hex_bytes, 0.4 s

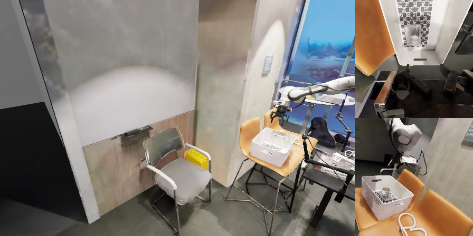R 895 726 1418, -28 92 -29, 71 -1 -70, 84. Camera 990, 0 42 91, 100 0 0

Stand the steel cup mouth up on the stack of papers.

done
